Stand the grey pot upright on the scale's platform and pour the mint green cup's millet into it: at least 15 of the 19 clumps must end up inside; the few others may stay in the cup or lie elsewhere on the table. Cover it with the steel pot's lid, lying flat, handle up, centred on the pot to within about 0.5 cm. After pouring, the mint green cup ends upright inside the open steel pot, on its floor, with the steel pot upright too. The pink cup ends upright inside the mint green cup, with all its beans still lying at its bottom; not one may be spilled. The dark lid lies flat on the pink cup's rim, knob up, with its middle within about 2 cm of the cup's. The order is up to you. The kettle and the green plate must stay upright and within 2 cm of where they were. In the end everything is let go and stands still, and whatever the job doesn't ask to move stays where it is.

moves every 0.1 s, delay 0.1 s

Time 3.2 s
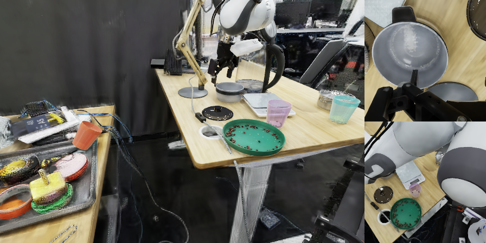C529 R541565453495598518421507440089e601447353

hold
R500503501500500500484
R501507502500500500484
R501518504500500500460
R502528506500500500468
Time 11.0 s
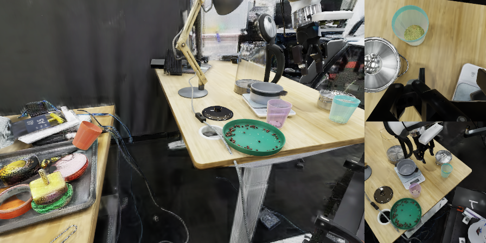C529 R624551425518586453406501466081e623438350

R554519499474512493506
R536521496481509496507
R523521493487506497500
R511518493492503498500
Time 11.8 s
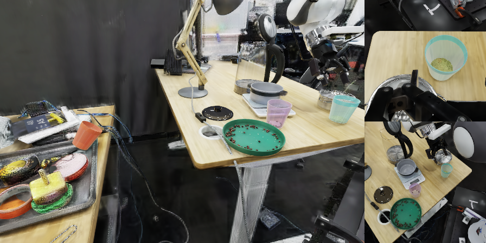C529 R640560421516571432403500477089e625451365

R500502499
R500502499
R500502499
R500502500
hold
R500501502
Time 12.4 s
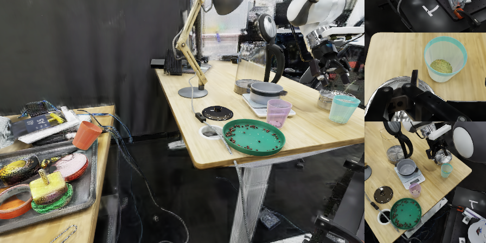C529 R641560420515571431402499478089e625451365

R499500503
R499499503
R499499502
hold
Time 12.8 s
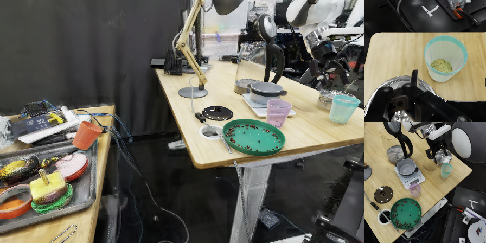C529 R640560421515570431402500478089e625452365

hold
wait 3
R501503495
R502507492
R504516482
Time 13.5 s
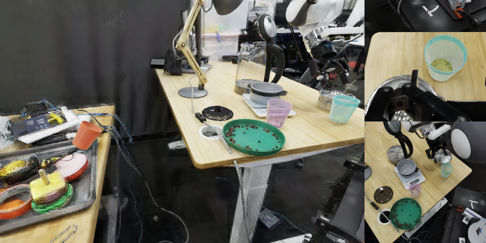C529 R640560420516570430402500478089e625452366

R505525472
R506531468
R507533466
R505526471503499500500
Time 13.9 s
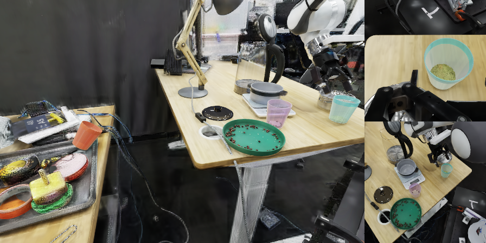C529 R642568414515568428402499479089e625452365

R504518476504499500500
R502508485504499500500
R501502491505499500500
R500498494505499500500
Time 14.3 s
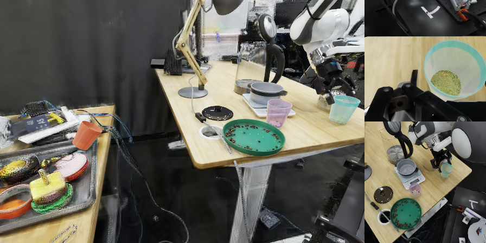C529 R643573409515568428402499479089e625452365

R500498496504499500500
R500498496504499500471
R500499496504499500471
R501499495503499500474
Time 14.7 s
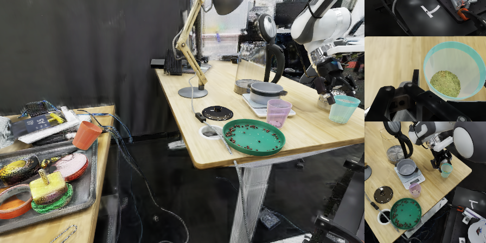C529 R643573409515570430402499478074e625450363

R501499495502499499484
R500496494501499499489
R500493494500499499489
R500485496500500499489
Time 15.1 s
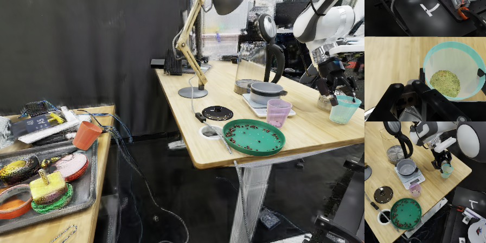C529 R642572407514571431402499478072e625447361

R501478499
R496467506504506499490
R491458510507512499490
R481456515512521500490
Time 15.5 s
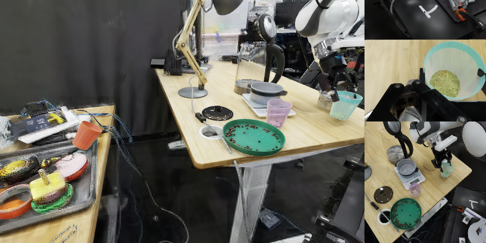C529 R642566409513574434402500481072e626443357

R472458519516529501490
R465465523521536500490
R463473528524539499490
R461480529526541496490
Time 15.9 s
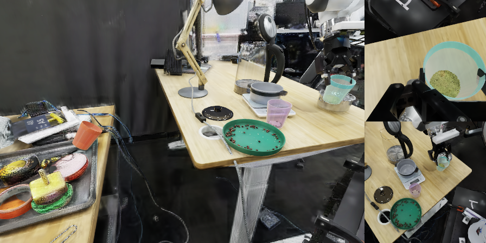C529 R633555416495586450401501511072e628435347

R459483529526542493490
R458486528525543490490
R457488528523543489490
R458490528522543486490
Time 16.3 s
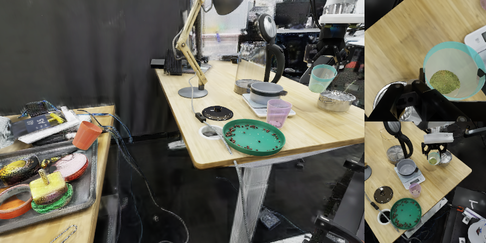C529 R622551426490597480414501551072e628428335

R461491529520543484490
R466493530517541481490
R477495523512530485490
R478497526511530484490
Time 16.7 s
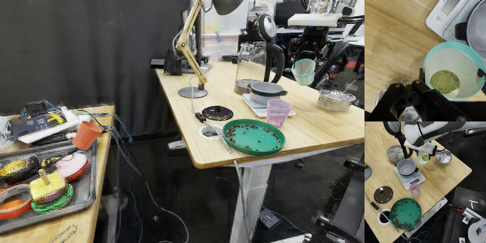C529 R610548434502600501441500581072e626426329

R480499529510532481490
R477501534509536478490
R476507536507533479490
R481512535504528480490
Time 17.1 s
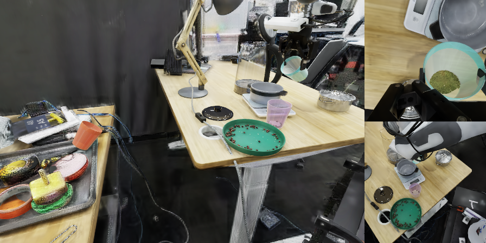C529 R602547438519598509469498595072e621428331

R492516530501520484490
R501517526499513488490
R506512520499508491490
R508506516499505493490
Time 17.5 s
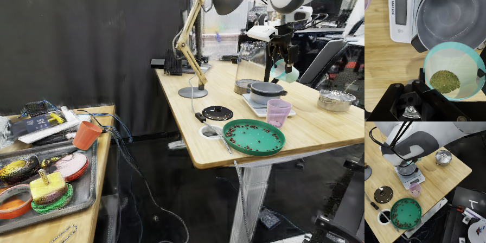C529 R598552442529596507483498599072e614431338

R508501513498503494490
R506499510498502495490
R506499510498502495490
R505500509498502495490
